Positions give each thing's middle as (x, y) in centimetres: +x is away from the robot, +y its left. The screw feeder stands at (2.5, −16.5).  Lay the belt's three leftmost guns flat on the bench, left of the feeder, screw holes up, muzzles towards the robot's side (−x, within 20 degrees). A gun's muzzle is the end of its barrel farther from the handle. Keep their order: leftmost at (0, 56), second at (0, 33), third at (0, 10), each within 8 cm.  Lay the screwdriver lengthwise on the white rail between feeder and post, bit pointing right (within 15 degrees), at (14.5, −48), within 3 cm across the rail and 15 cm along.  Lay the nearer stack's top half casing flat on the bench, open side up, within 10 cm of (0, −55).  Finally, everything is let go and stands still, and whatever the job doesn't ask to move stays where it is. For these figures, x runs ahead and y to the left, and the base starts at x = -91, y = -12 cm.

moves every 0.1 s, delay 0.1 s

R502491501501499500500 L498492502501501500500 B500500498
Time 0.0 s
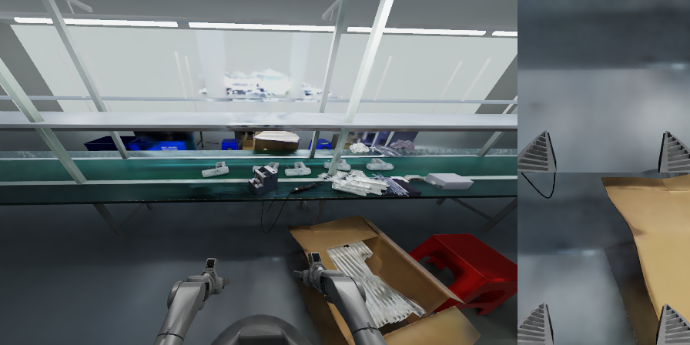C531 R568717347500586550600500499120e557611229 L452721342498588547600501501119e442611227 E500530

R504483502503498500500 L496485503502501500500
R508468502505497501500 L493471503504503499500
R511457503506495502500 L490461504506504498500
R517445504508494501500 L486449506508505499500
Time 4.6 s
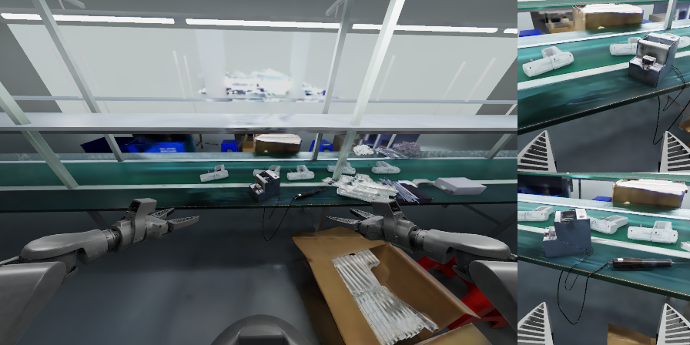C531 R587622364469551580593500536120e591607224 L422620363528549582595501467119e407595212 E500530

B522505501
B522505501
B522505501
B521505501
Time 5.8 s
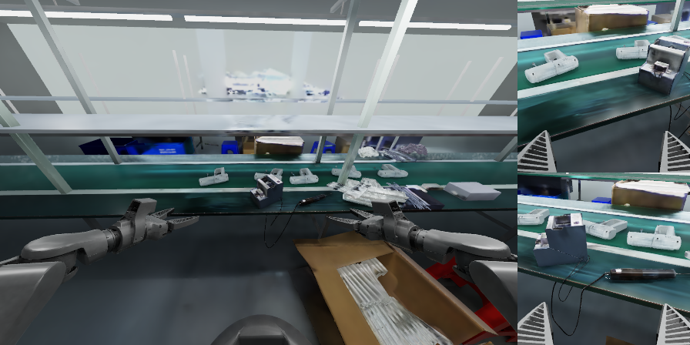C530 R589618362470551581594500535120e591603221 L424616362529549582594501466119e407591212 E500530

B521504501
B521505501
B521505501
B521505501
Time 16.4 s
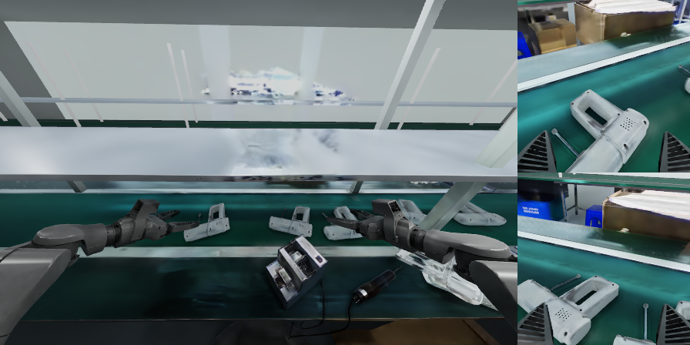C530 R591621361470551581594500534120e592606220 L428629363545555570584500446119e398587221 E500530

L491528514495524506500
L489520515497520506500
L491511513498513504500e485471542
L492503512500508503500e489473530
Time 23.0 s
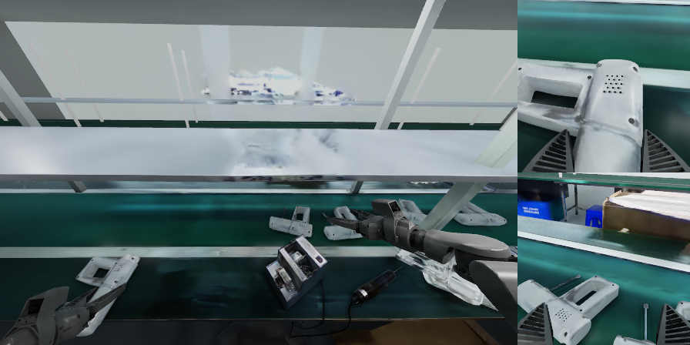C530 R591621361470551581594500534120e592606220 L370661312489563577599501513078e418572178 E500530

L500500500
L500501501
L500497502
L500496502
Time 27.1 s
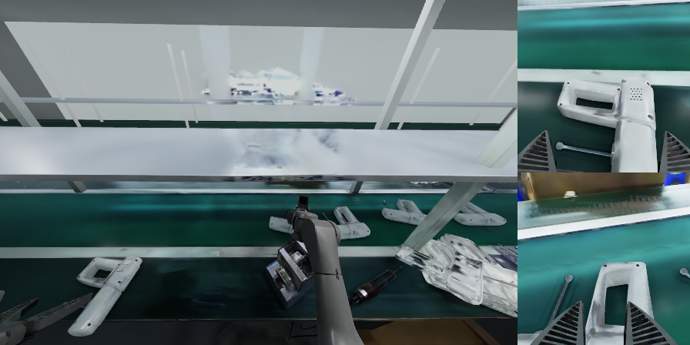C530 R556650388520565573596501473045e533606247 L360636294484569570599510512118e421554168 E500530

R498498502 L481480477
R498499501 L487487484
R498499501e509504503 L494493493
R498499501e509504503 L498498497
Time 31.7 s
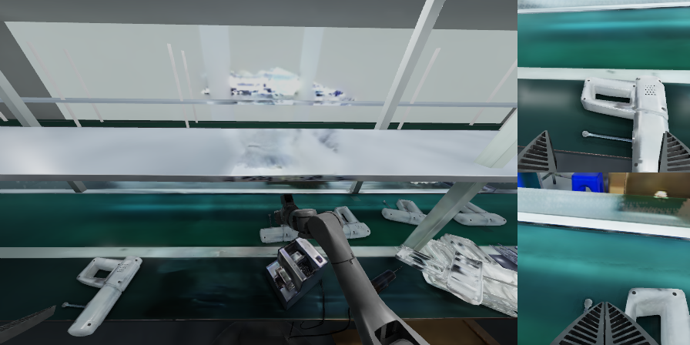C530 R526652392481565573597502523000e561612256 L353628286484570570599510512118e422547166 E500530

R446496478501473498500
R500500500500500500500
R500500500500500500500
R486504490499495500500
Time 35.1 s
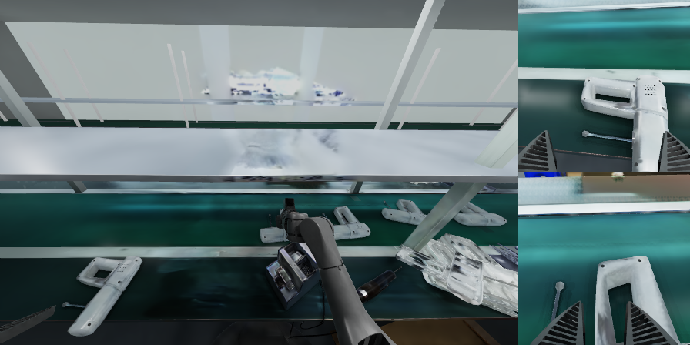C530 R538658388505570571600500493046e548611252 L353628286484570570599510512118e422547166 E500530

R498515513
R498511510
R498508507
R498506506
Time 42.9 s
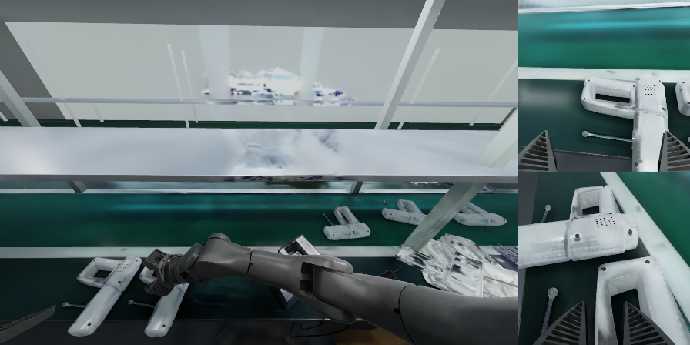C530 R404663317430570517524501597039e540600277 L353628286484570570599510512118e422547166 E500530

R521478499
R535472504501503501500
R547468510501506502500
R556473518501508502500
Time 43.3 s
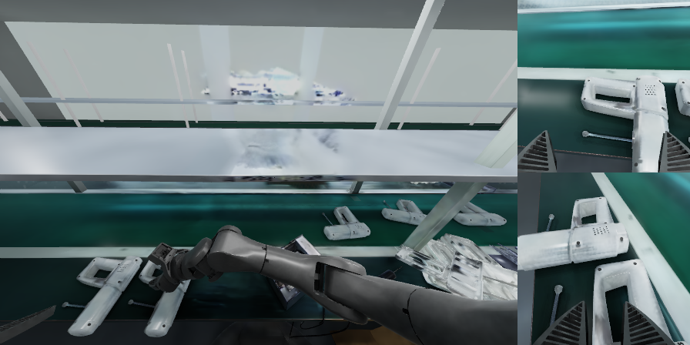C530 R414652318430568520527500596039e548602277 L353628286484570570599510512118e422547166 E500530

R560478523502509502500
R562480525502510503500
R561481524502511503500
R561481525502511503500e547502491
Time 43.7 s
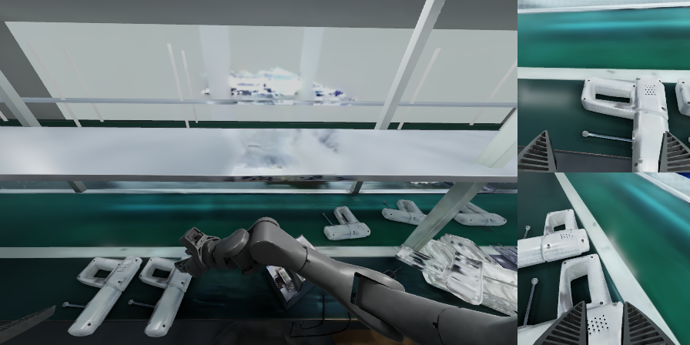C530 R436641328429564531540499592039e565607273 L353628286484570570599510512118e422547166 E500530

R560481524502510503500e549498494
R561477531503511503500
R561477527503511503500
R559479524502510503500
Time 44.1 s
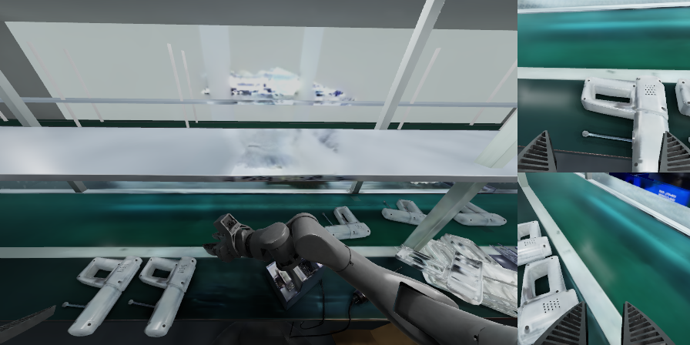C530 R459631338432559543553499585039e582606269 L353628286484570570599510512118e422547166 E500530

R559480524502510503500e547487486
R561483523502511503500e548484483
R564485525502511502500
R564491521501511502500
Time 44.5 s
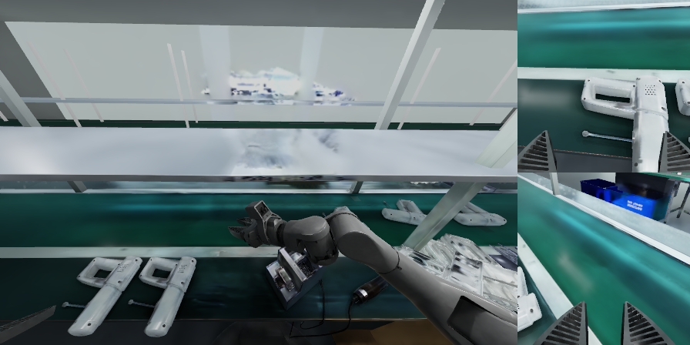C530 R483621349436554555565499576039e599602262 L353628286484570570599510512118e422547166 E500530

R564494519500511501500
R564500515499511501500
R565503514499511501500e527481464
R565510511497511500500e521483463
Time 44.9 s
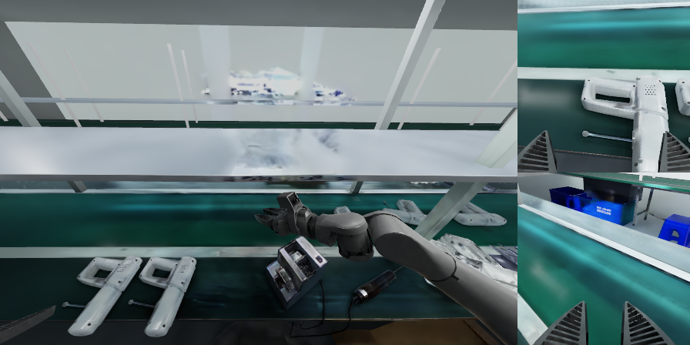C530 R509616359444550566576499565039e614593251 L353628286484570570599510512118e422547166 E500530

R565516509496511500500
R564518509496511499500
R564522507495511499500
R564522507496511499500
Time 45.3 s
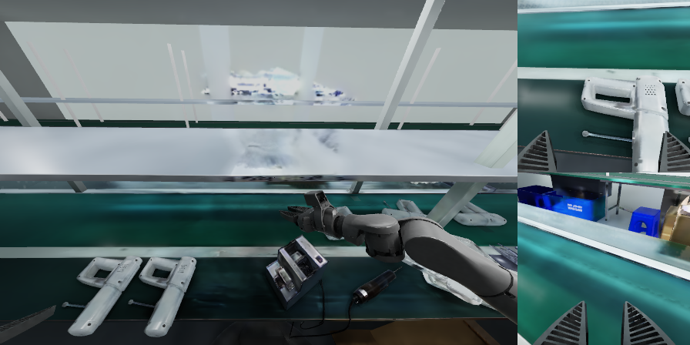C530 R536619365456552573586501552039e621587238 L353628286484570570599510512118e422547166 E500530

R564523506496512499500e497501474
R564523507496512499500e494504479
R565522508495512499500
R567521509496512499500
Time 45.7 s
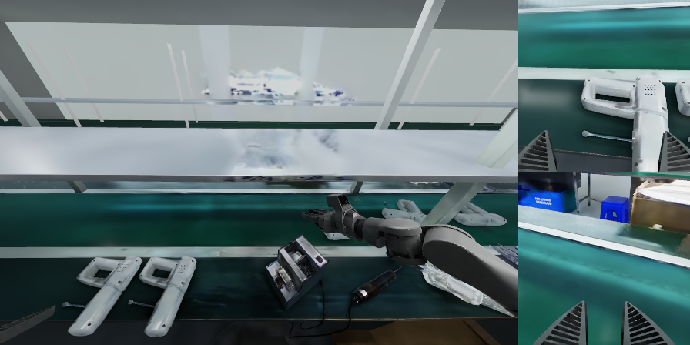C530 R561627369469556577593501537039e621586229 L353628286484570570599510512118e422547166 E500530

R566520509496511499500
R566519510496511499500
R567517511497512499500e495506501
R567517511497512499500e494508503
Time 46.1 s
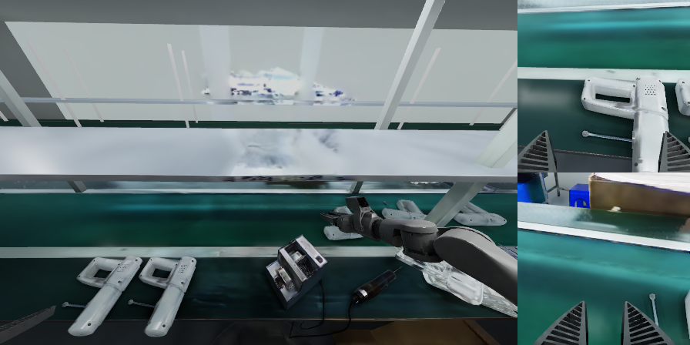C530 R588635372482561577598502522039e620586227 L353628286484570570599510512118e422547166 E500530

R566515512497512499500
R561511512498511499500
R555509511499509499500
R540505509499506499500
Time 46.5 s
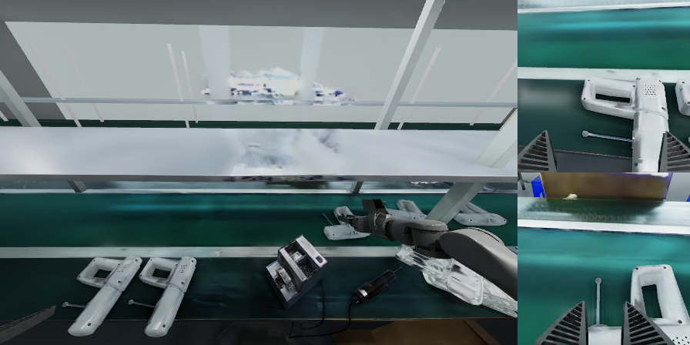C530 R612642376494564576600501507039e619588230 L353628286484570570599510512118e422547166 E500530

R527501507500505499500
R512499504
R504500502
R502499502
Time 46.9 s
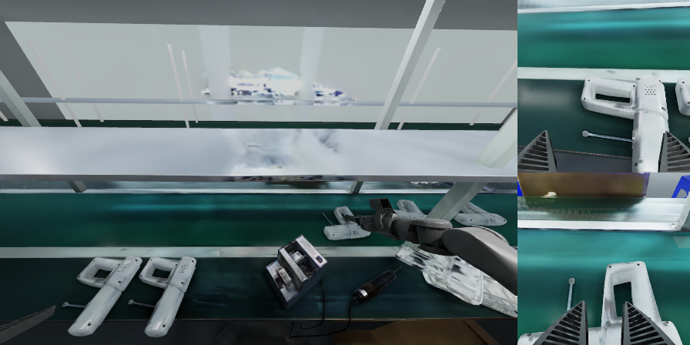C530 R621643378499565576600500502039e619588232 L353628286484570570599510512118e422547166 E500530

R502499501
R502498501
R501498501
R501498501
R501498501
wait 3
R501504505500500500507
R501509510500500500507
R501520518
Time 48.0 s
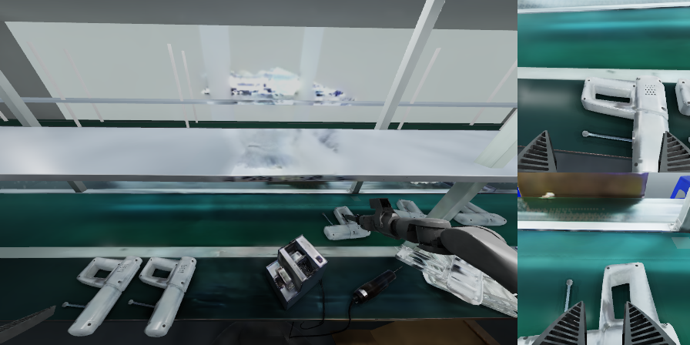C530 R621644379499565576600500501044e619589233 L353628286484570570599510512118e422547166 E500530

R503526526
R504527532
R504525534
R503519530
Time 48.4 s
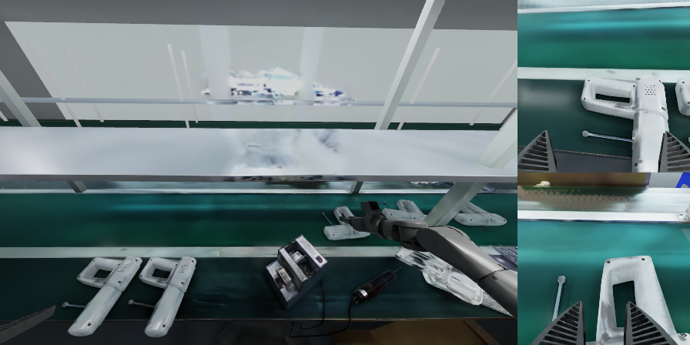C530 R622657388499565576600500501045e617591241 L353628286484570570599510512118e422547166 E500530

R502514524
R500511517
R499510513
R499507509
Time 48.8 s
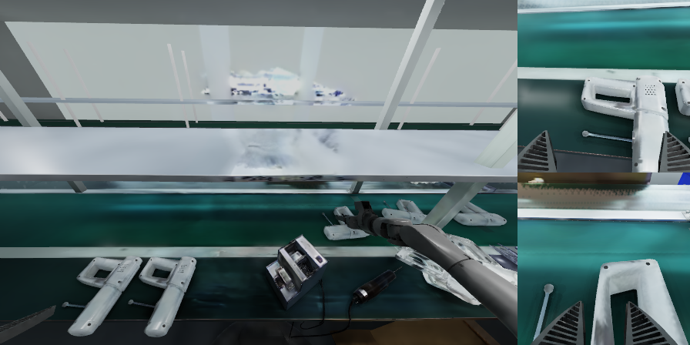C530 R623663396499565576600500501045e614594249 L353628286484570570599510512118e422547166 E500530

R499506506
R498505503
R498504500
R498503499
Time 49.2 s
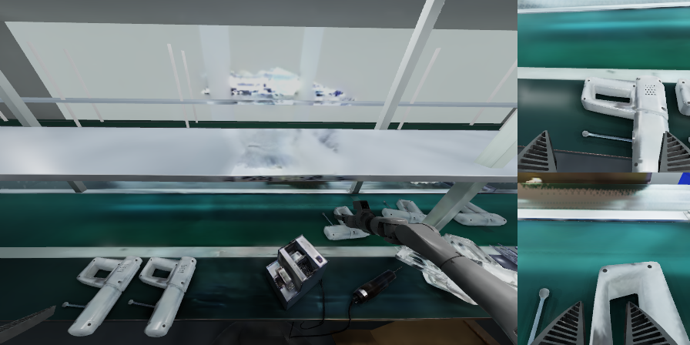C530 R623664399499564577600500501045e612595252 L353628286484570570599510512118e422547166 E500530

R498503499
R498503499
R498503498
R499502498
R499502499
R499502499
hold
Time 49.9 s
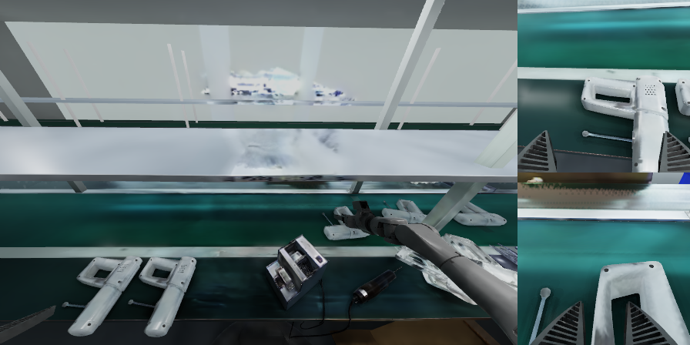C530 R623665398499564576600500501045e612595252 L353628286484570570599510512118e422547166 E500530

hold
hold
R500500500500500500460
R500500500500500500460
R500500500500500500474
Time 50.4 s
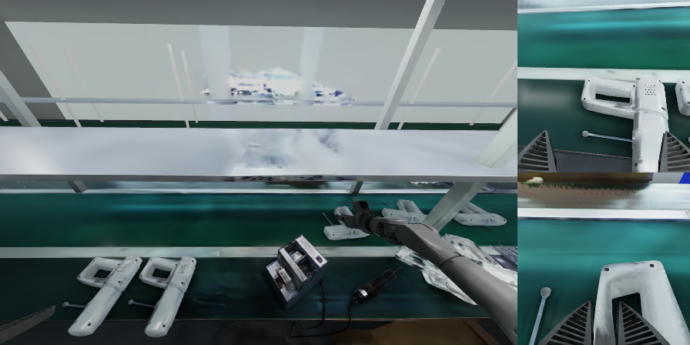C530 R622665398499564576600500501027e612595252 L353628286484570570599510512118e422547166 E500530

R500500500500500500475
R500500500500500500475
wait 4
R500495500
R500490500
R498478500
R495469500500499500490
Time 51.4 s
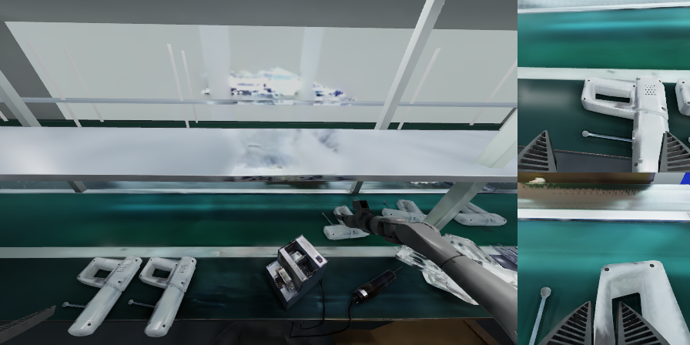C530 R622662398499565576600501501026e613594252 L353628286484570570599510512118e422547166 E500530

R479473500500496500490
R466480500500494500490
R449486499501492500490
R439490499501490500490
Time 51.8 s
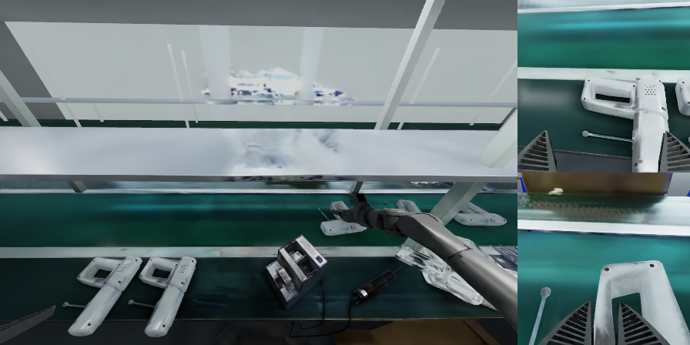C530 R611653398494564576600501508026e615593251 L353628286484570570599510512118e422547166 E500530

R432494498501489501490
R434491501501489501490
R434489502502489500490e486510511
R435488503502489500490e484511512
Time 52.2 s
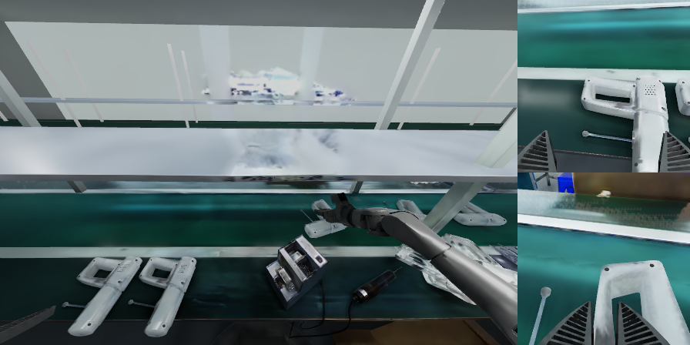C530 R585652397481564575597501523026e612595253 L353628286484570570599510512118e422547166 E500530

R430490501501489501490
R432488502502489501490
R434486504502489501490
R434487503502489500490
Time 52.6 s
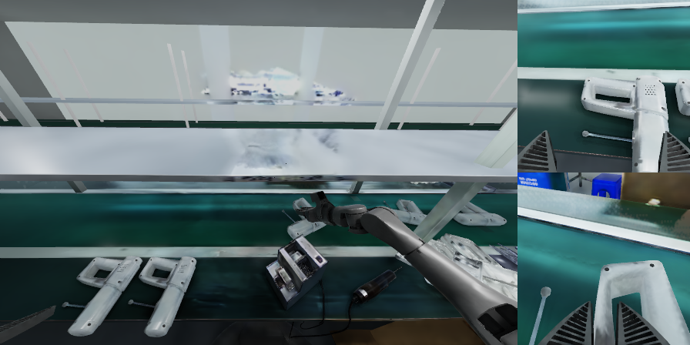C530 R557650396469563571592502538026e606599258 L353628286484570570599510512118e422547166 E500530

R433486503502489500490
R433486502502489501490
R433487498502488501490
R435489494502488501490e478505517
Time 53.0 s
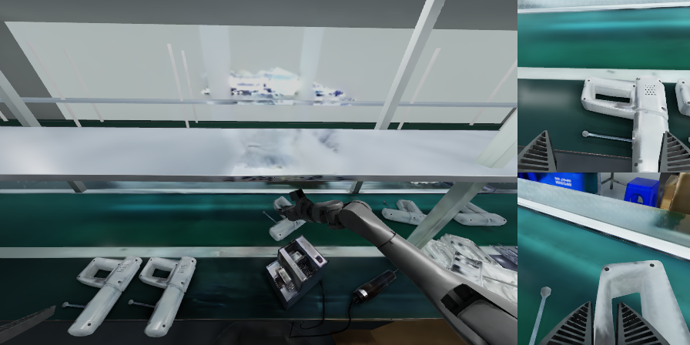C530 R529648395458562566585502553026e599601265 L353628286484570570599510512118e422547166 E500530

R437491487502487500490e479505513
R435493480501487500490
R439494473501486500490
R443494469501486500490
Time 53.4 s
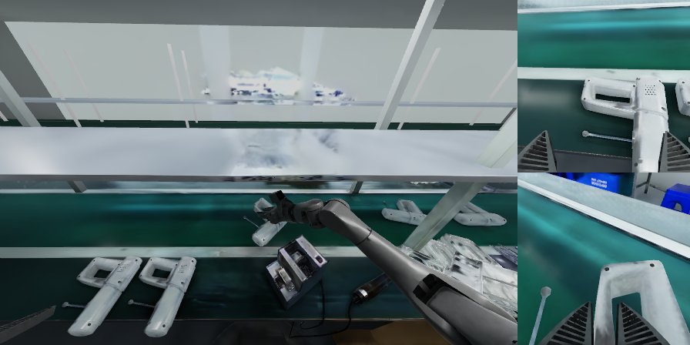C530 R504647387446561558573501568026e592603270 L353628286484570570599510512118e422547166 E500530

R450497461501486500490
R454499455501486500490
R463502449500486499490
R467502447500487499490
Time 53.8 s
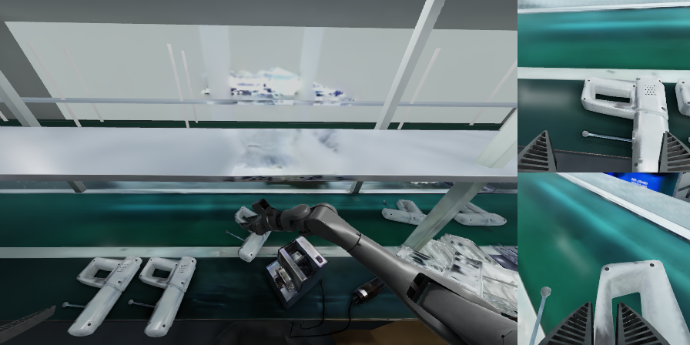C530 R483648369436562545558501581026e591603270 L353628286484570570599510512118e422547166 E500530

R474505443500487498490
R477508439500487498490
R479509438500488498490e505504484
R479509438499488499490e502505484
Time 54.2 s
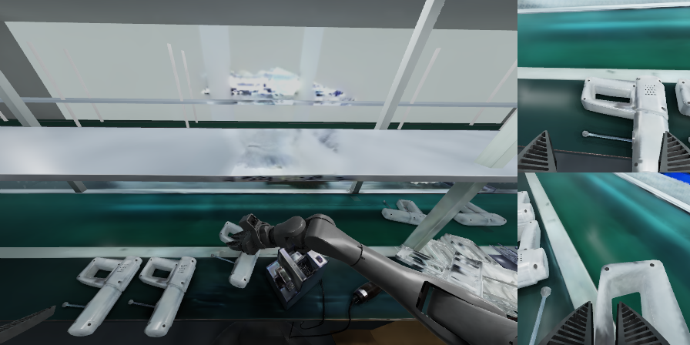C530 R472650346430563533542500591026e593603267 L353628286484570570599510512118e422547166 E500530

R479511439498488499490
R480511444499489499490
R487515462500492499490
R492520476500495499490
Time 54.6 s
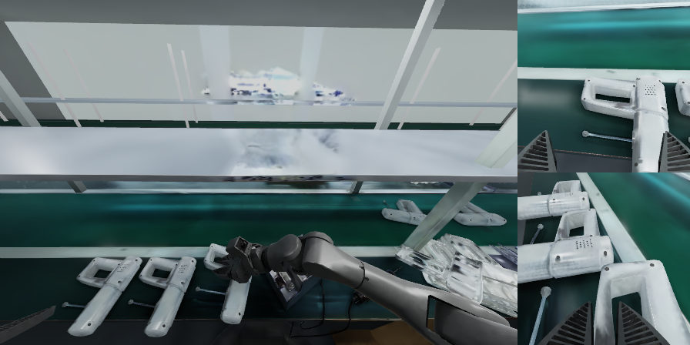C530 R463655323426565520527501596026e594605262 L353628286484570570599510512118e422547166 E500530

R497520491
R498517497
R499512500
R499509500
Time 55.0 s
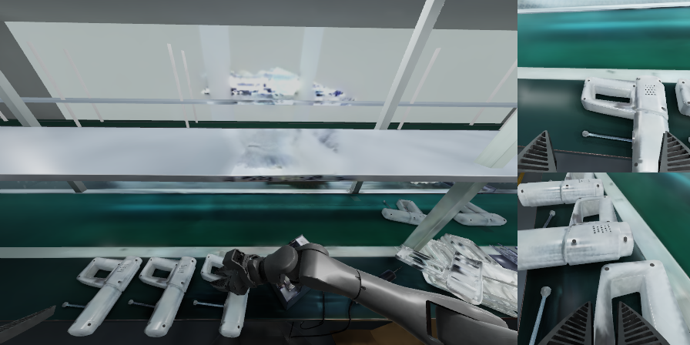C530 R462663318426565518524500597026e594605260 L353628286484570570599510512118e422547166 E500530

R499504500
hold
hold
hold
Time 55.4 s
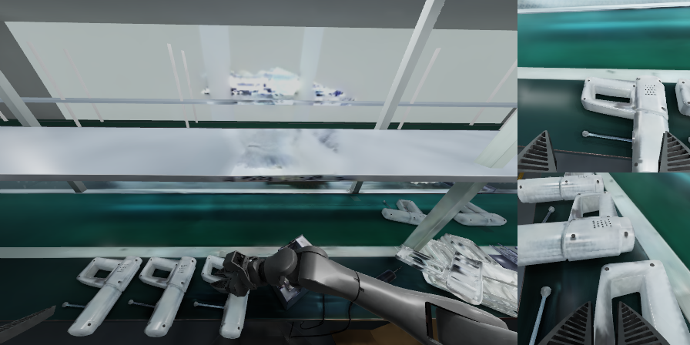C530 R462664318426565518524500597026e594605259 L353628286484570570599510512118e422547166 E500530

R499499500500500501515
R500499500500500501515
R501500501500500500514
hold
hold
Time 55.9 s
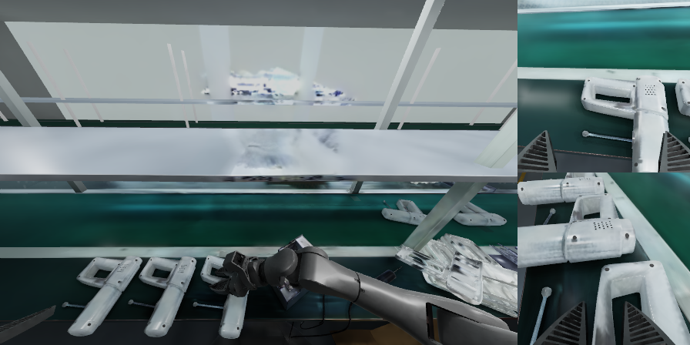C530 R461664318426565518524501597039e594605259 L353628286484570570599510512118e422547166 E500530

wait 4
R504496499
R508492498
R516483497
R522477495
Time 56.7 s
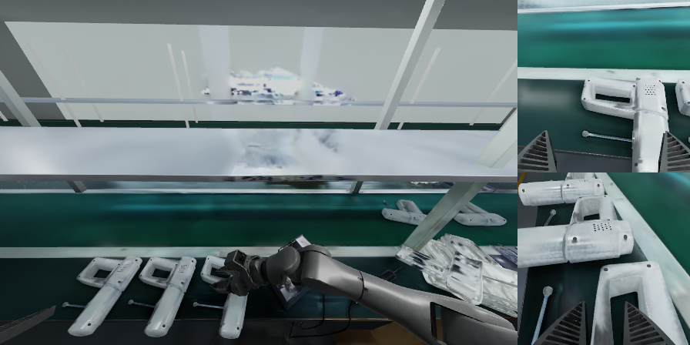C530 R464661318426565518524500597039e597604259 L353628286484570570599510512118e422547166 E500530

R533466496500503501500
R541459498501506501500
R547457500501510502500
R548457502501512503500
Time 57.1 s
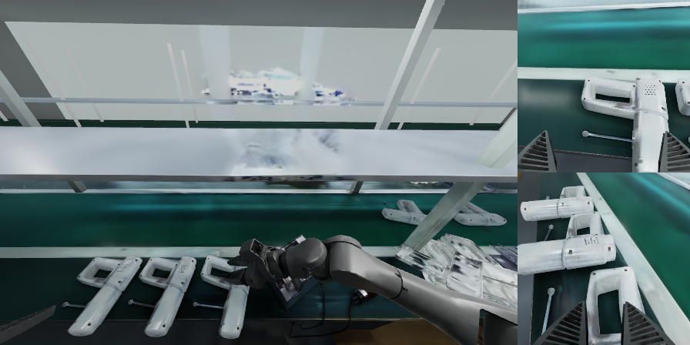C530 R477645320426562524531499595039e607598254 L353628286484570570599510512118e422547166 E500530

R548460500500512502500
R546461499500511502500e530471465
R542471497500507501500e528468466
R536484490499504500500
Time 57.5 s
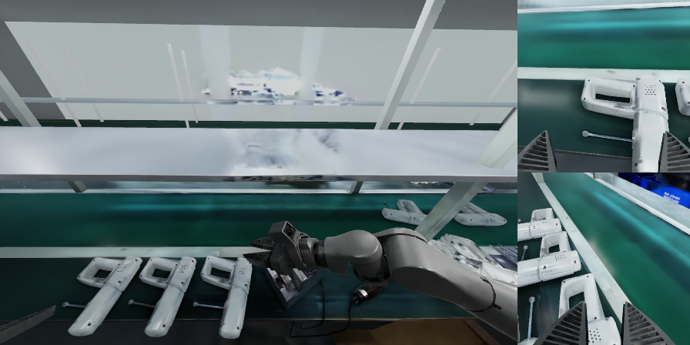C530 R497625325429559539546497589039e620587243 L353628286484570570599510512118e422547166 E500530

R536489490499501499500
R537493488498500498500
R548499487498498495500
R558501488499496494500
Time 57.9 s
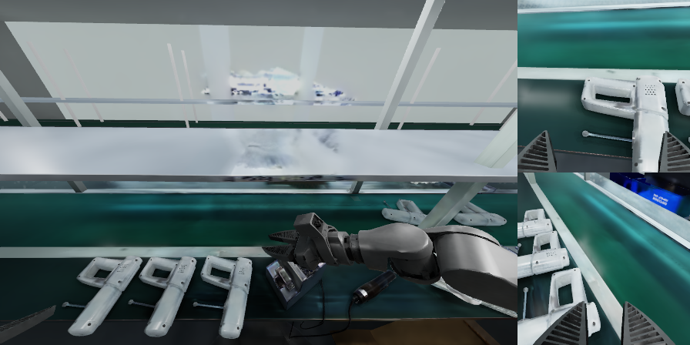C530 R514617325431559542548493588039e627576230 L353628286484570570599510512118e422547166 E500530

R565509486499494492500
R566511486500491491500
R565515486500489490500
R566517487500488489500
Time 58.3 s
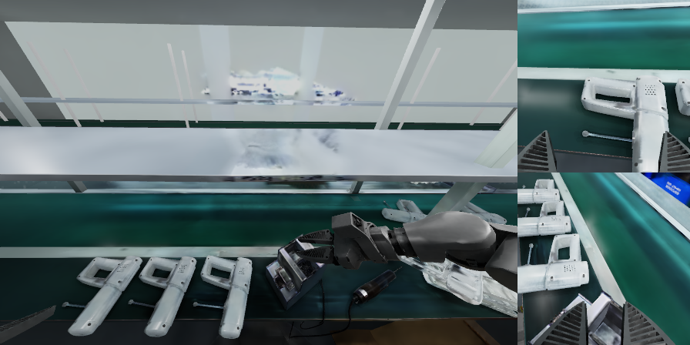C530 R541618322436568536536486592039e627570215 L353628286484570570599510512118e422547166 E500530

R566517488501486488500
R566517489502486488500
R566517490503486487500
R566517491503485487500
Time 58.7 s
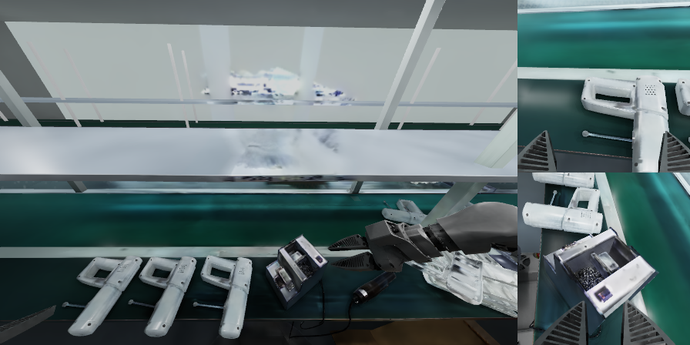C530 R569625317443578525514479597039e628566211 L353628286484570570599510512118e422547166 E500530

R566516491502485487500e510480507
R567515492503485487500e511476509
R565519486501485487500
R566518487501485487500
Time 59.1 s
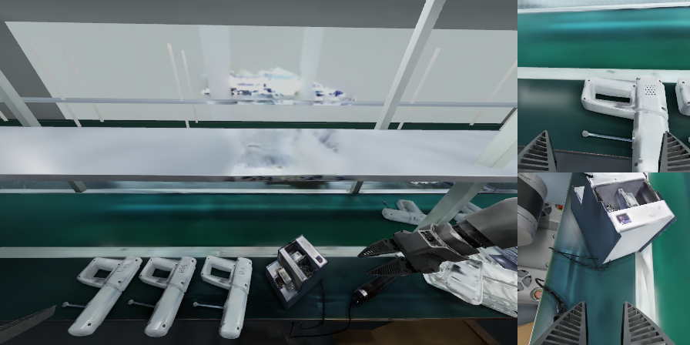C530 R596631314454587518490475596039e631560214 L353628286484570570599510512118e422547166 E500530

R560514491502486488500
R554512494503487490500e507485513
R538509495502491493500e506482510
R525509492500493495500
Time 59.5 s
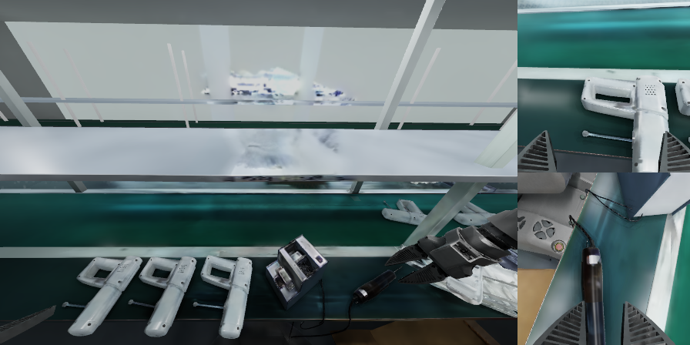C530 R619636312465593514470475592039e633557218 L353628286484570570599510512118e422547166 E500530

R510505495500496497500
R502501500
hold
hold
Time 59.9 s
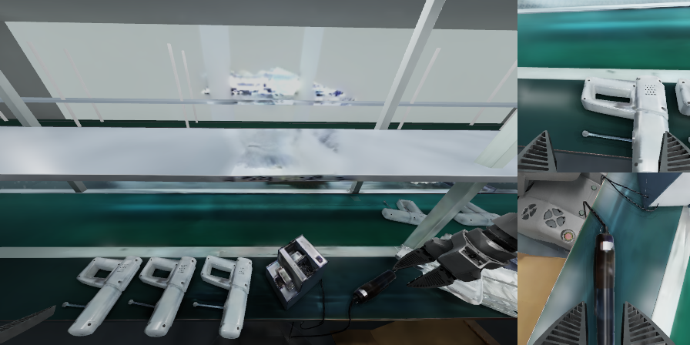C530 R624638310468594512465477591039e633555220 L353628286484570570599510512118e422547166 E500530

hold
R498506501500500500523
R495512501500500500522
R490526501499500500512
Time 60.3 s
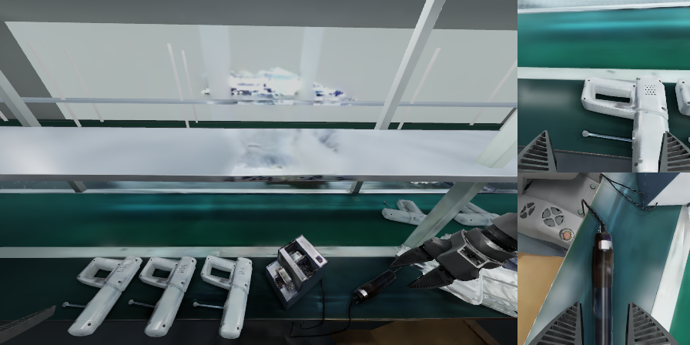C530 R623639311468594513465476591055e634554220 L353628286484570570599510512118e422547166 E500530

R487535502e502493506
R485538504e502493508
R486543499
R489535501
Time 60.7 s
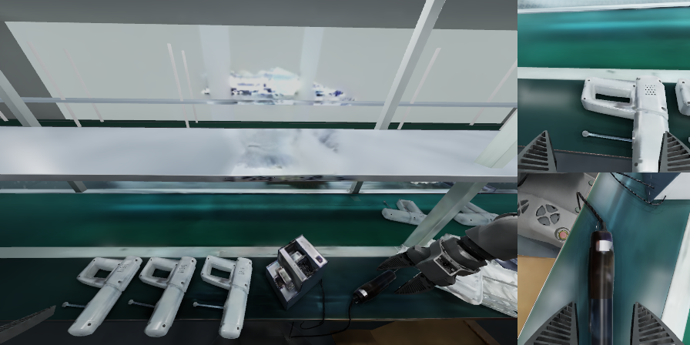C530 R618652312468594513465476591061e634553222 L353628286484570570599510512118e422547166 E500530

R492526502
R494519501
R495515501
R497512500e498509501
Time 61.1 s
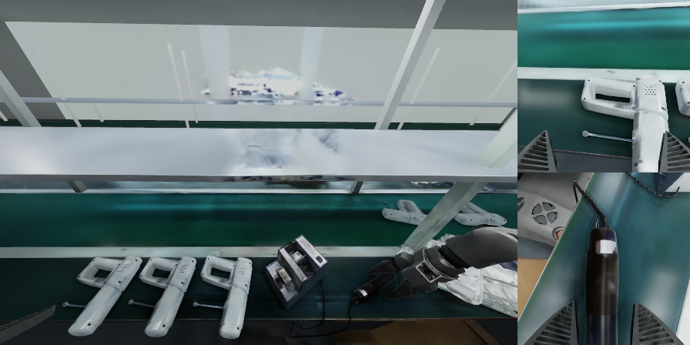C530 R615662314468594512465476591061e634554225 L353628286484570570599510512118e422547166 E500530

R498510499e498511499
R500500507
R500499504
hold
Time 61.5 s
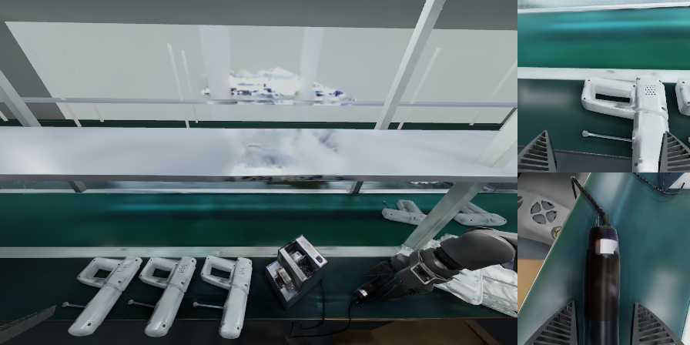C530 R614664314468594512465476591061e634556225 L353628286484570570599510512118e422547166 E500530

R500502498
R500502498
R500502498
hold
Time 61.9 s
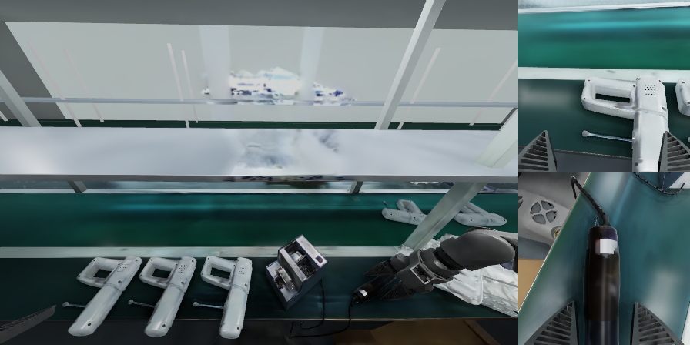C530 R614665314468594512465477591061e634556225 L353628286484570570599510512118e422547166 E500530

hold
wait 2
R500500499500500500460
R500500500500500500460
R500500500500500500460
